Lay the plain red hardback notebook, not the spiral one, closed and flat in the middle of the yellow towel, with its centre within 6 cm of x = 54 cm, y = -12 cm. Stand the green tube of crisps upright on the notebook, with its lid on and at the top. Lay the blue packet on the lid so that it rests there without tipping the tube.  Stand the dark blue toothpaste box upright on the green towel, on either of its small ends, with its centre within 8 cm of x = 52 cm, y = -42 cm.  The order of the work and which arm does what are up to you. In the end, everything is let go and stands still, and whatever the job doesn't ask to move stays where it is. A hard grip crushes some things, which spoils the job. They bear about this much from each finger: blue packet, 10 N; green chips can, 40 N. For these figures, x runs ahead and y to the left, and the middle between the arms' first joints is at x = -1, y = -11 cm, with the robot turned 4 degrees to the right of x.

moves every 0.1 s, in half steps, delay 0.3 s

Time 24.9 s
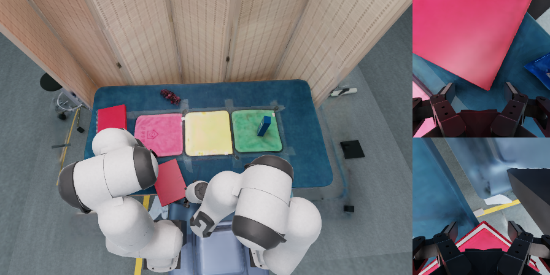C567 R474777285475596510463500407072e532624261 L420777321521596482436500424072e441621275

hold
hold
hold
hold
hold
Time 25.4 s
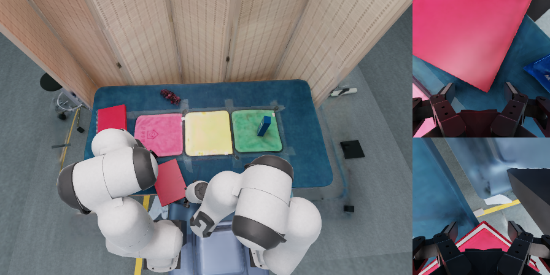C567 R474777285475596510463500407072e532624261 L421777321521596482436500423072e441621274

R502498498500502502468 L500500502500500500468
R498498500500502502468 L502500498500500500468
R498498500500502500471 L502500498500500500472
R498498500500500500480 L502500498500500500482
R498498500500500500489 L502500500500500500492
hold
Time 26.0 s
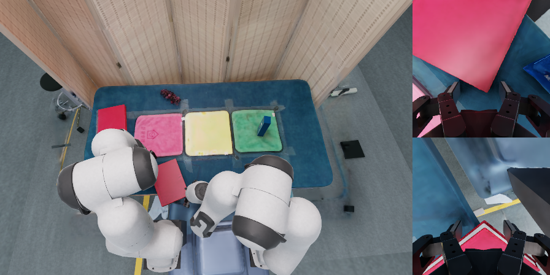C567 R474777285474596511462500407055e532624261 L421777321521596482436500423053e441621274

L504502498
L504502498
L504502498
L504502498
L504502498
L504502498
L504502498
R473502520 L536504472
R460502528 L548504463
R450498537 L557506453
R441492544 L565508446
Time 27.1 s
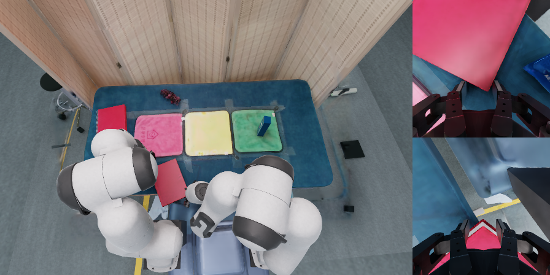C567 R474777285474596511462500407040e532624260 L420777321521596483436500423040e441620274

R439486546 L568508442492500494500
R435482550502502506500 L570510440490500493500
R437478548504502508500 L568510440489502491500
R439474548505502510500 L566510442487502489500
R443464547507502512500 L564502442485502487500
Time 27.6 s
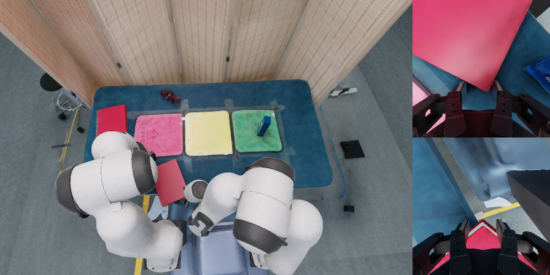C567 R474777285478597508463500407040e532623259 L421777321517598488436502423040e441619272

R445456545509502517500 L562494440483502485500
R449438543509502519500 L560478438481502483500
R451420543511502521500 L558462437479502481500
R449410545513502523500 L552450441479502481500
R449406547513504525500 L547444445479502481500
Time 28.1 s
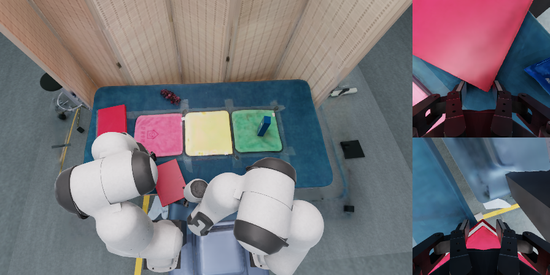C567 R474777284479598507463499407040e534623258 L421776320517598488436502423040e441619271

R449414547513504523500 L543454449481502483500
R451424549511504521500 L541464450481504485500
R449438549509504517500 L541478452483504487500
R451448547509502517500 L539488450483504489500
R451456547507502514500 L537494452483504491500
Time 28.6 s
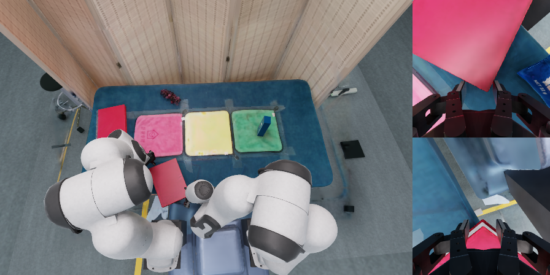C567 R475770283475596509463499407040e540619256 L422769319522597486437503423040e439616264

R449460545507502514500 L535498452483504491500
R449460547507502514500 L535498452483504491500
R449460547509504515500 L535498454483504491500
R449462547509504515500 L535498454483504491500
R449462547509504515500 L535498454483504491500
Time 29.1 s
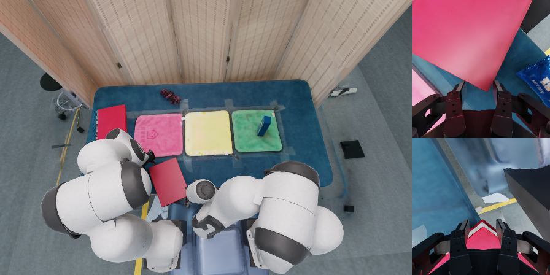C567 R475767284474596509463499407040e543618255 L422768319523596485437503423040e439616262

R449462545509504515500 L535498454483504491500
R449462545509504515500 L535498454483504491500
R449462545509504515500 L535498454483504491500
R449462547509504515500 L535498454483504491500
R453462553509504515500 L538498462483504491500
R456462561509504515500 L542498472483504491500
R471458580509506515500 L554494495483506491500
R484456597509508515500 L567492518483508491500
R497456612507510512500 L582494535482510493500
R505458619507512512500 L589498546482512493500
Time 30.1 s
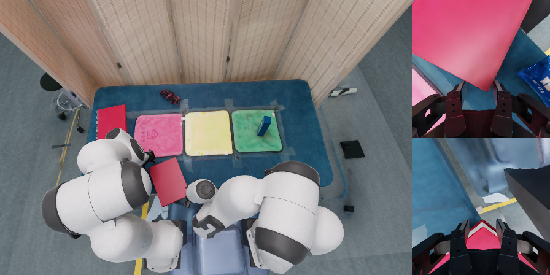C567 R476767284474596509463499407040e544618255 L422767320523596485437503423040e439616263

R505460613507510512500 L586506539482512493500
R505462611509512513500 L586510539482510493500
R505462609509512513500 L584514539480510493500
R503464608509510511500 L584516539481510491500
R503464608507510510500 L586516543481510491500
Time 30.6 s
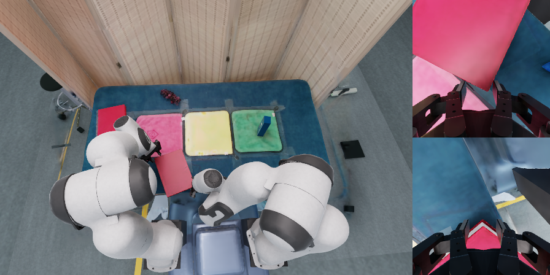C567 R483766296474596510459499409040e549617260 L431764333522596485433504426040e442617266

R505466613507510510500 L587516545482510493500
R503468614507508510500 L585516547482510493500
R503470616509508511500 L585514551484510493500
R501470618509506513500 L585514553484510493500
R497472618507506512500 L585514551484508495500
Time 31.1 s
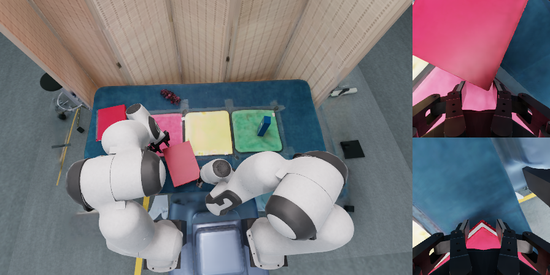C567 R492765307474596512453499412040e555617264 L441764346522596482429503429040e446621274

R499474620507504512500 L585514553484508495500
R499476620505504512500 L587514555484510495500
R497476620505504512500 L585514553484510495500
R495476620507504512500 L585514553484510495500
R495478622507504512500 L583516555482510497500
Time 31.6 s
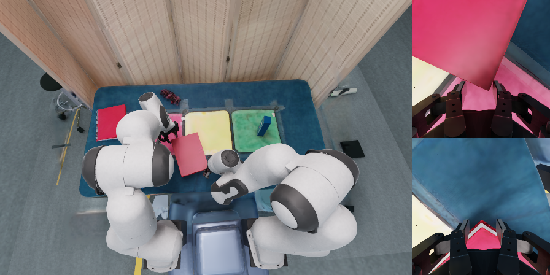C567 R501765319476596515448501415040e560617267 L452764360521596481426503433040e450626283

R494478624507504512500 L583516555482510497500
R496482628507504512500 L583518557482510497500
R498484630507504514500 L583520557484510499500
R496488626507504514500 L579522553484508499500
R496494626507504514500 L579528553484508501500
